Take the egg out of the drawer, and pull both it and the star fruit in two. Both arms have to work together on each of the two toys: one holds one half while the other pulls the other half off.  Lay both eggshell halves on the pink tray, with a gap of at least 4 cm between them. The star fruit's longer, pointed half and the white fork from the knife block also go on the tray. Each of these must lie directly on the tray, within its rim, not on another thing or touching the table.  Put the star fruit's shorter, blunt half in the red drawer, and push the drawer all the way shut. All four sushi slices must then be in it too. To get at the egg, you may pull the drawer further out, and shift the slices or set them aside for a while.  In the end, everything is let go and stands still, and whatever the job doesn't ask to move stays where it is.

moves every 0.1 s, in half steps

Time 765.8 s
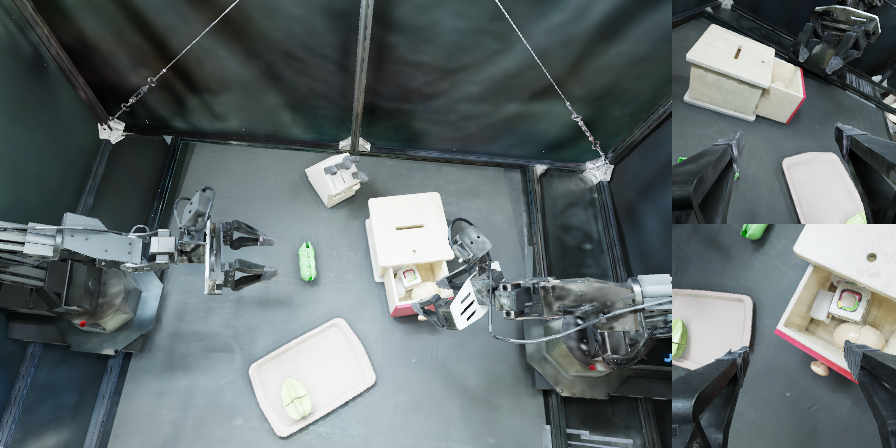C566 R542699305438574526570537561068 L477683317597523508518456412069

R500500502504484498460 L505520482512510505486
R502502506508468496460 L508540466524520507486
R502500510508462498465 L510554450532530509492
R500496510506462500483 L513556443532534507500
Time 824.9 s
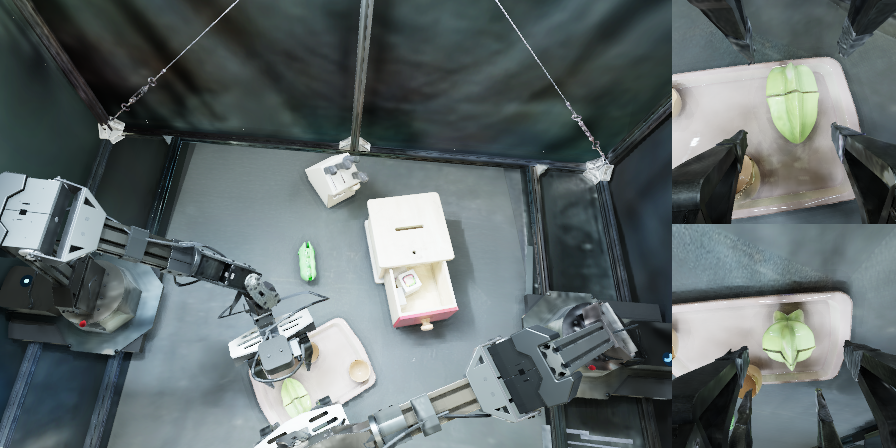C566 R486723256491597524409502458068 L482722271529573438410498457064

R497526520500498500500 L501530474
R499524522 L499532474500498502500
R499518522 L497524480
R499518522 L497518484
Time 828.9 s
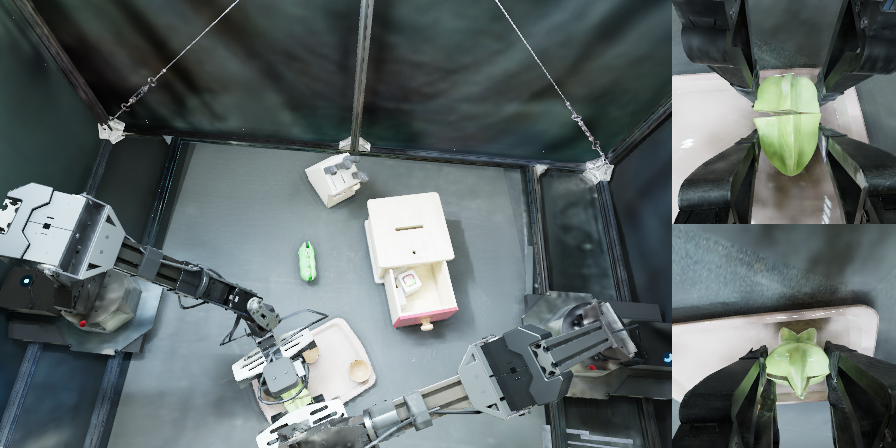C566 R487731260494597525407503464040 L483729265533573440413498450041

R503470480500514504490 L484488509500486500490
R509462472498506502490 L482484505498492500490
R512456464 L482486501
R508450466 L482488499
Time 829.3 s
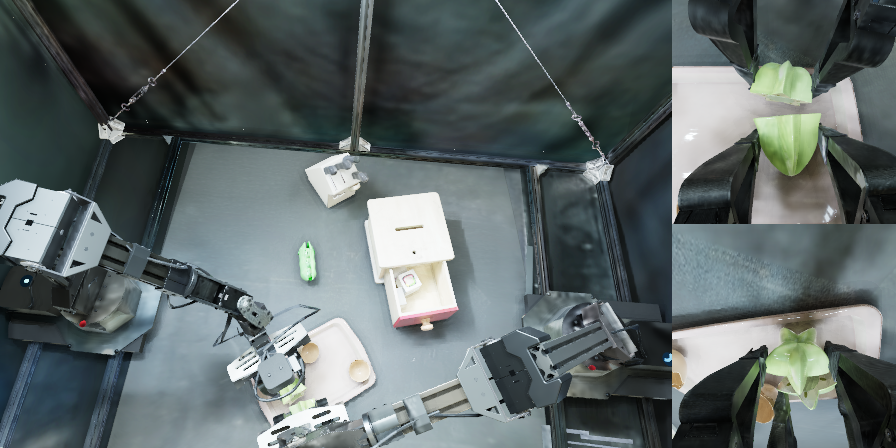C566 R489729259497596526405505469040 L482727266537573442417498445041

R503446470498500506490 L482492497
R501446470498500508490 L482492497
R501450472498498508490 L480496497
R501450474498498508490 L482496497
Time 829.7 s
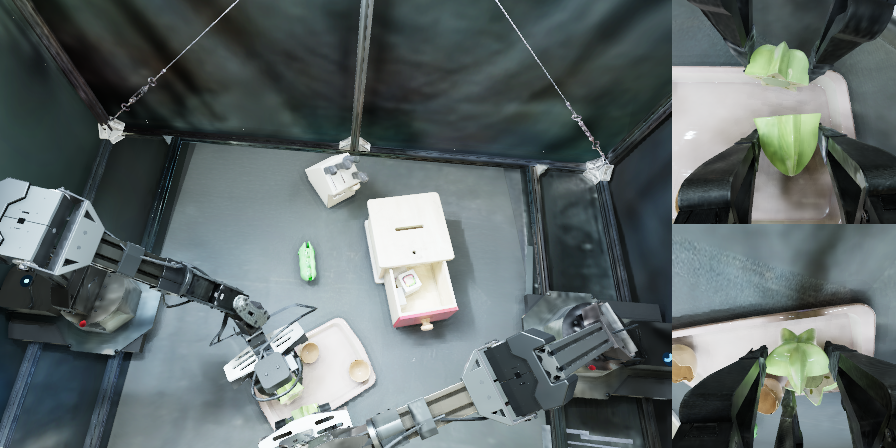C566 R490726256496596526405505469040 L481726266537573442417498444041

R501452474496498506490 L482496497
R503454476498498506490 L482496495
R501458476498498506490 L482498495
R499460476498498508490 L486498497
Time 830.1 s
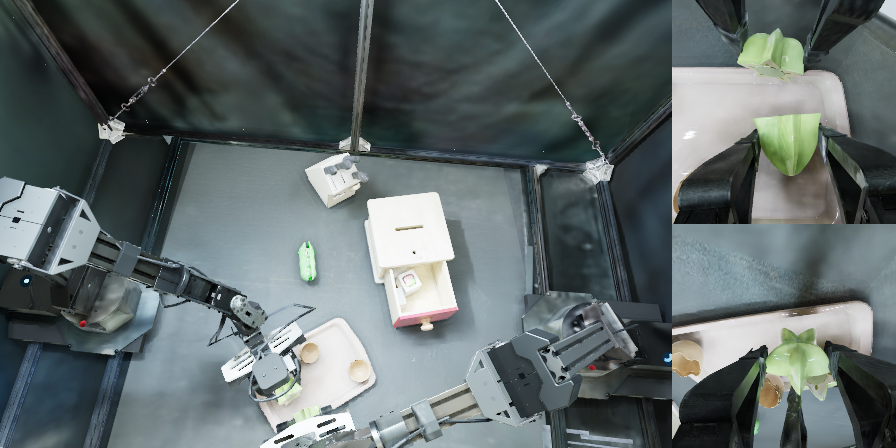C566 R491724256497596527405505469040 L480725265537573442417498444041

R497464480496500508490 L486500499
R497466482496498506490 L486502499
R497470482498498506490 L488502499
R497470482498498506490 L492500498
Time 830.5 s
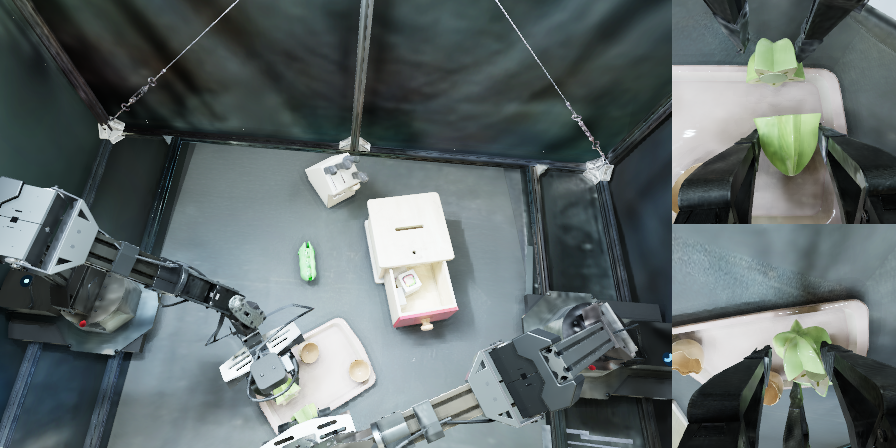C566 R491722255495596526405504469024 L479725265537573442417498445041

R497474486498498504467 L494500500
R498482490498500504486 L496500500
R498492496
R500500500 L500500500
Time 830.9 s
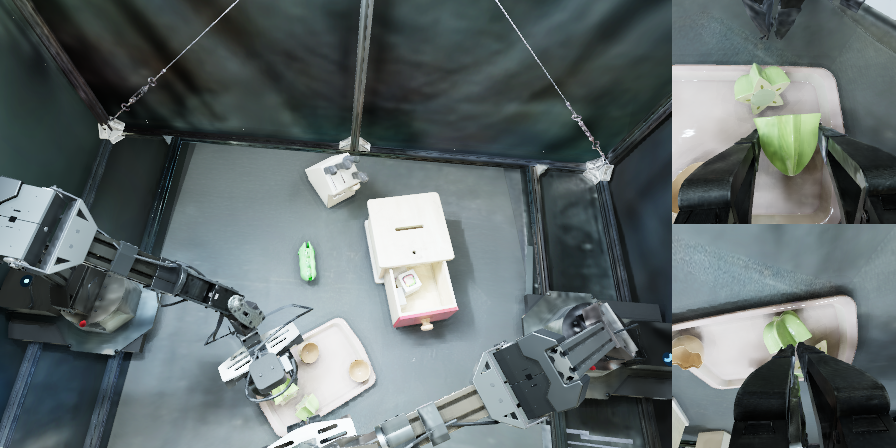C566 R490719253493597525405502469000 L479725265536573442416498445041

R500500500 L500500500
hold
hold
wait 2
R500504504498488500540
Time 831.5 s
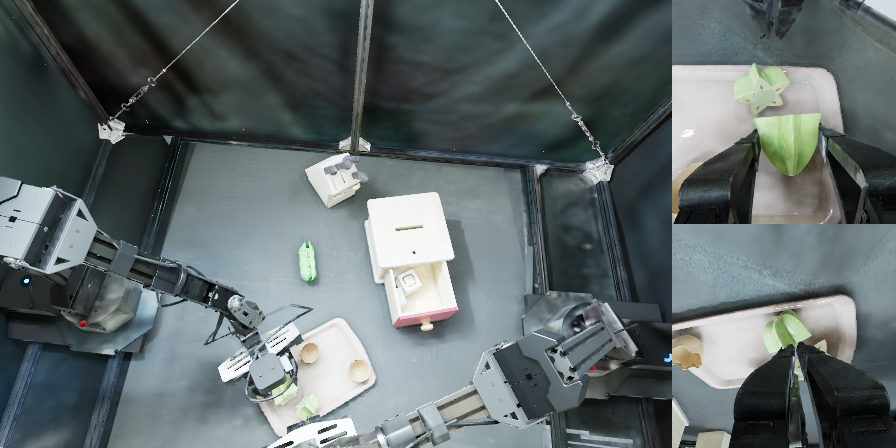C566 R490719253493597525405501468005 L479725265536573442417498445041

R500510510498476498540
R501508514498470498540
R503512520498470496537
R503514526498472496524
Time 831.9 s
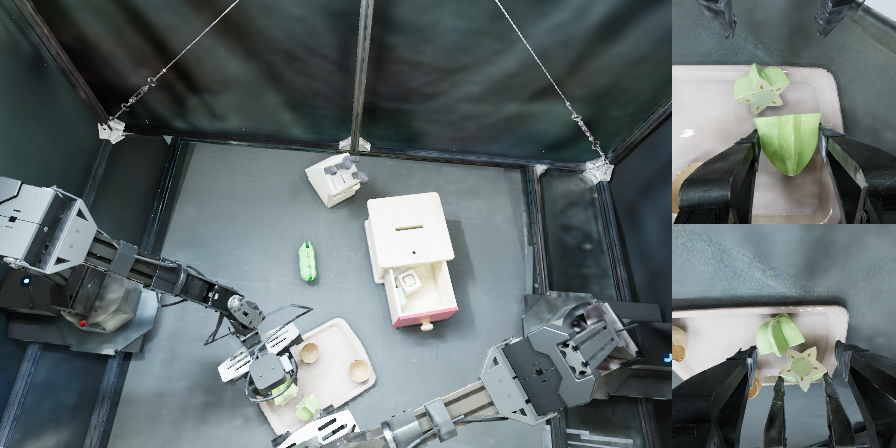C566 R490720253489597521413501451060 L479725265536573442417497445041

R503514528498472496511
R503514530496472496500
R503516528496472494500
R503516528498472494500
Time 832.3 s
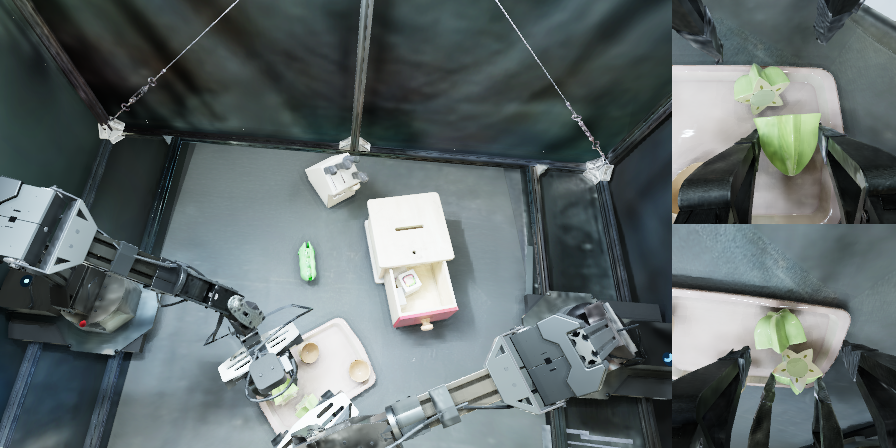C566 R489721255487598516424501435066 L479725265536573442417497445041

R503516528498472496500
R503520524498476496500
R503522524498480496500
R503532524498488496500
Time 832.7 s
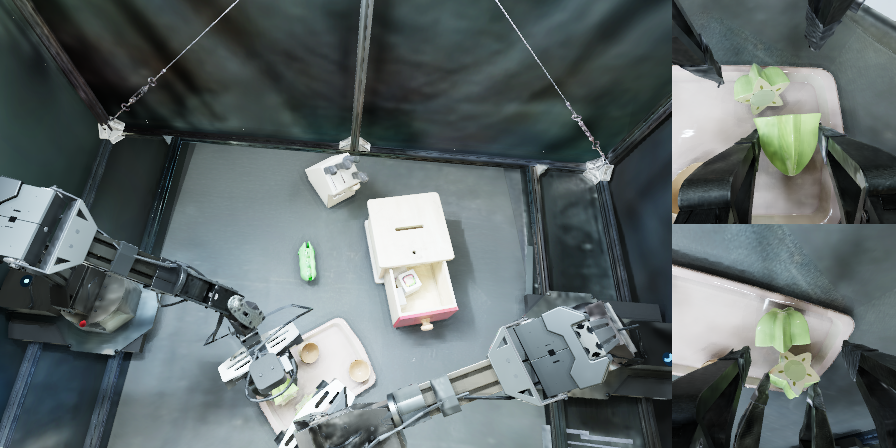C566 R489723257486598513435501424066 L479725265536573442417498445041

R501538518500496496500
R501536518
R505532514
R505540516
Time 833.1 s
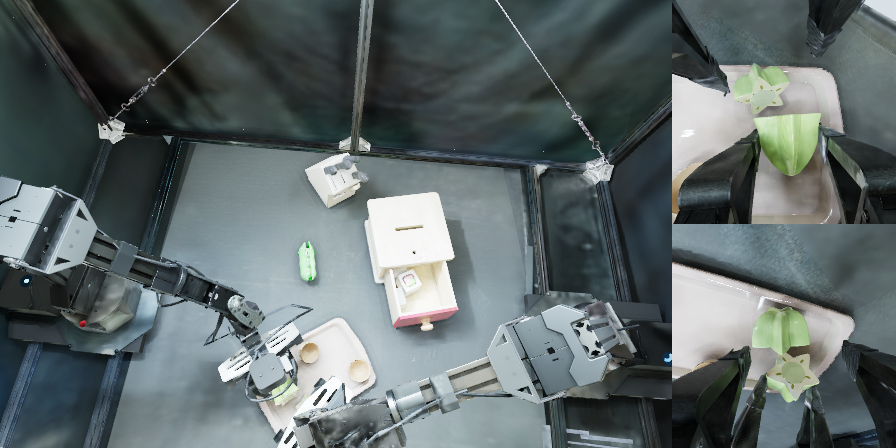C566 R488724258485598511436499423066 L479725265536573442417497445041

R505542518502500494500
R507548518502500494500
R507550520502500492500
R507550518504502492500
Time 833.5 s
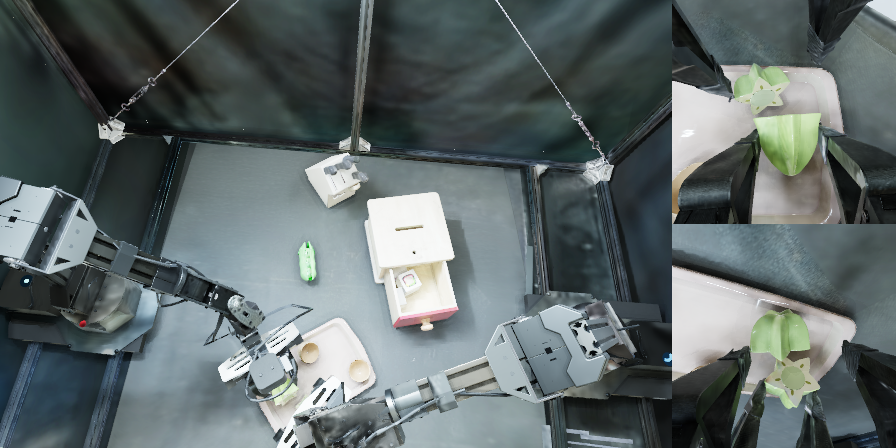C566 R488726258484598511436498423066 L479725265536573442417497445041

R509546518502502492500
R507538516502502494500
R509534516502500492500
R509532516502502492500
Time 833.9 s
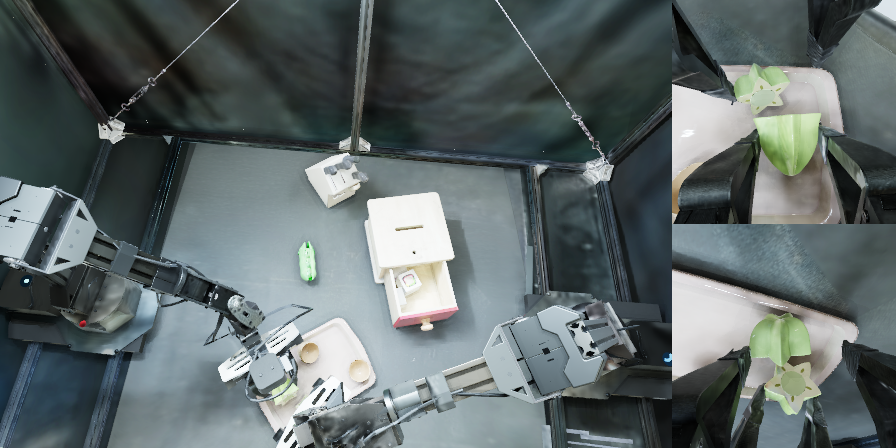C566 R487727258484598511436498423066 L479725265536573442417497445041

R509532516502502492493
R509530516502502494493
R507526512502500494486
R506516508502500496486
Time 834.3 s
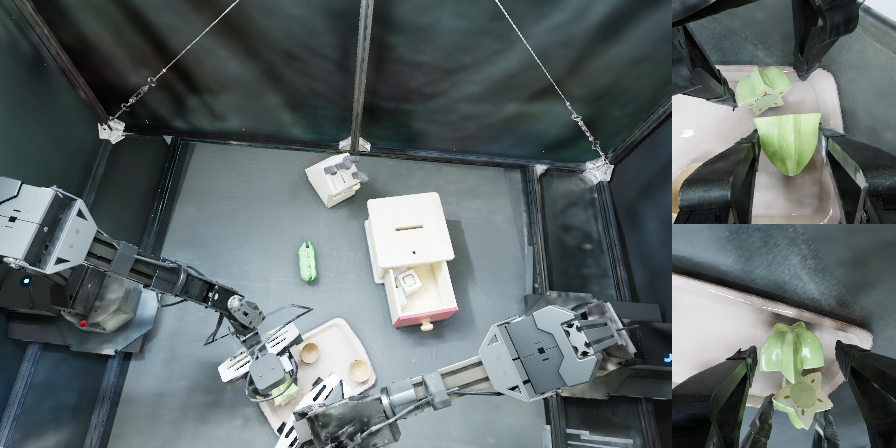C566 R488730260487598512436500423053 L479725265536573442417498445041

R504508504502500498486
R502502502500500500486
R500502500500500500486
R502502502500500500486
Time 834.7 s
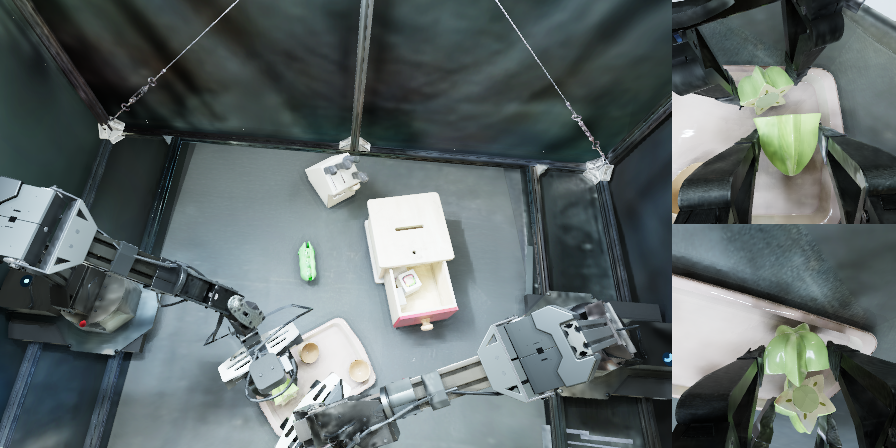C566 R488731260487598512436501423042 L479725265536573442417498445041

R502502502502500500486
R502502500500500500493
R502502500500500498493
R502502500500500498493
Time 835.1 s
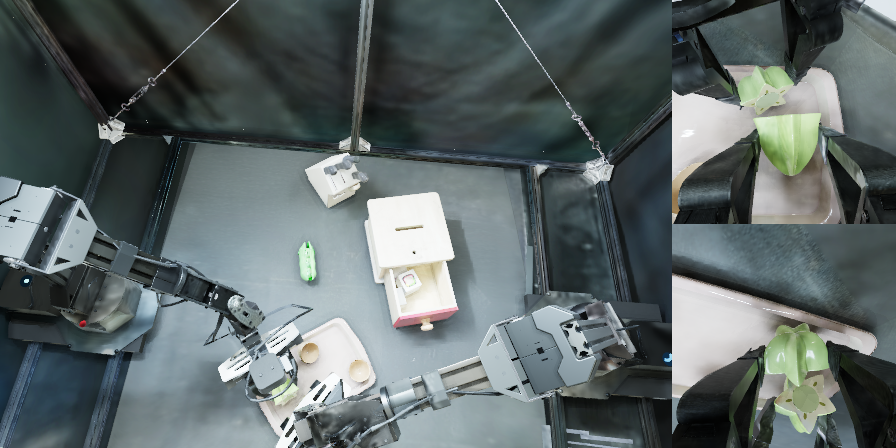C566 R488731260487598512436501423042 L479725265536573442417498445041

hold
hold
hold
hold
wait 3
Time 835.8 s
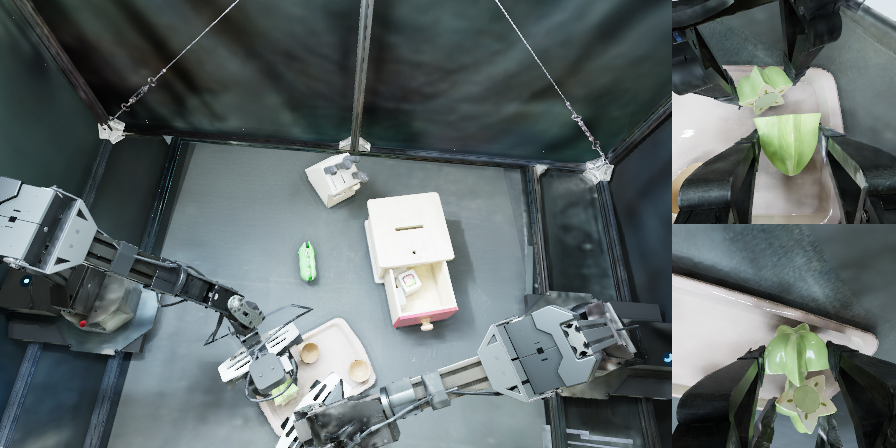C566 R489731260487598512436501423042 L479725265536573442417498445041

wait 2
R508474496
R516448493
R528426497498504500490
R534408500496506502490
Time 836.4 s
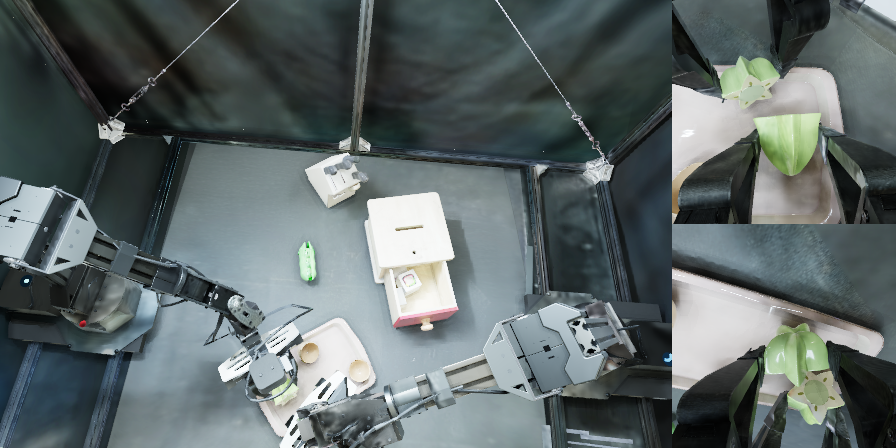C566 R492727261491599513435504424042 L479725265536573442417498445041

R543412514494512504490 L500500494
R555426528492516502490 L501502488
R554438536492520500490 L503502484
R556442545492522498490 L503502482
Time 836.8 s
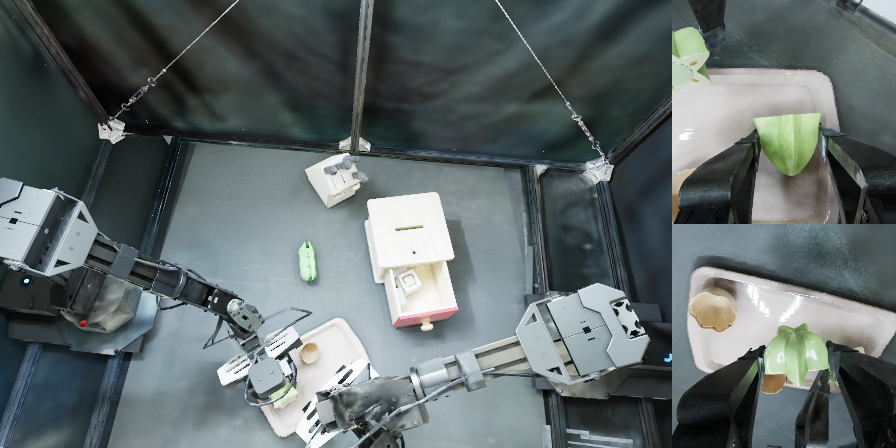C566 R501717266494599510428503430041 L478726264536573442416498445041

R558446543490522498490 L505500482
R560446543490522498490 L507498480
R562448545490524498490 L509500484
R562450547492524498490 L509500484
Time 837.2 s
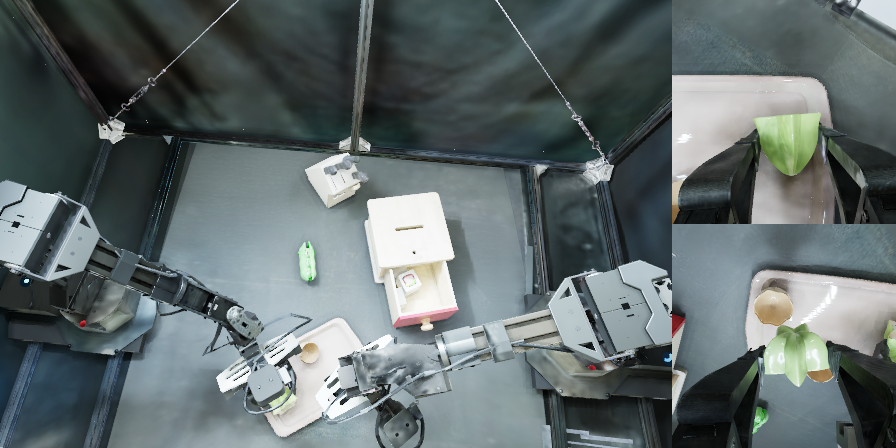C566 R512711274499600506420503441041 L478727261535573442416497445041

R562452545492524498490 L509502486
R560458549492524498490 L510506490
R562464549490524498490 L508510492
R558466551490522498490 L508510496
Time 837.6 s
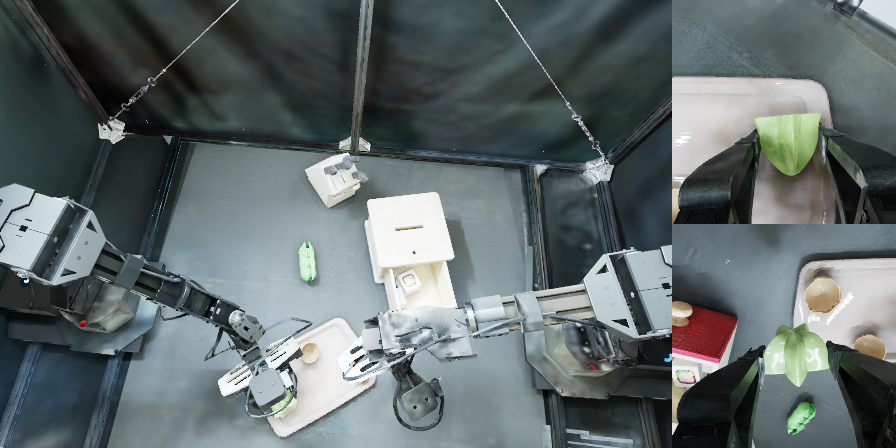C566 R522706283503600501412503452041 L479729260536573442416497445041

R558470553492522496490 L506506496
R558476555492522496490 L506500496
R556480555492522496490 L504498496
R553484558492520498490 L504498498
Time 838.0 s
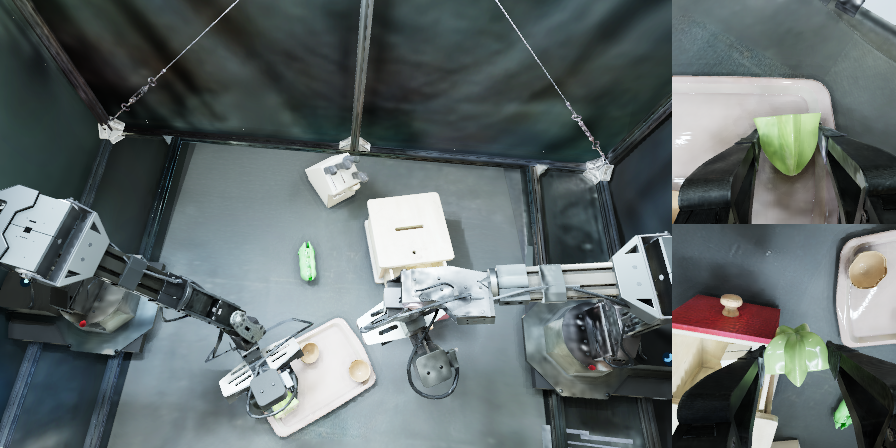C566 R532703293507600496407505465041 L479729260536573442417497445041

R553490560492520496490 L504498496
R551492560492520496490 L504498498
R551496562492520496490 L504496498500500498514
R551496562492520496490 L502498498500500500511
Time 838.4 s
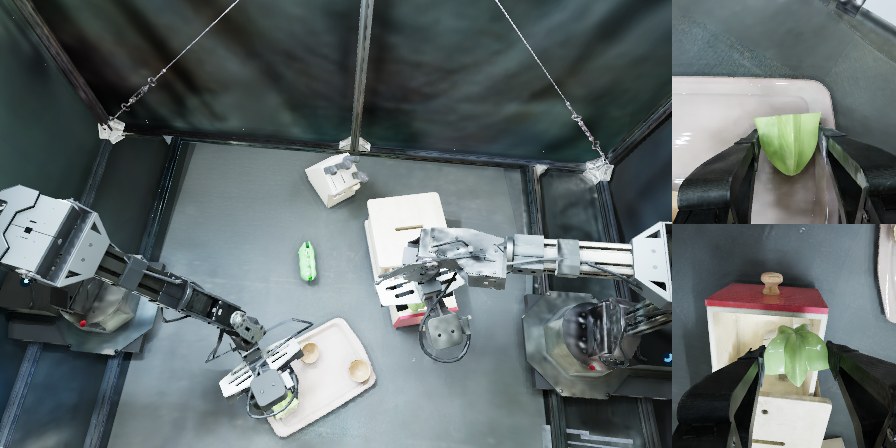C566 R541702305510599490403507476041 L479729260536573442417497445046

R551496562492520496490 L504496498500500498510
R534494538494514498490
R517496513498506498490
R504498496 L496478508
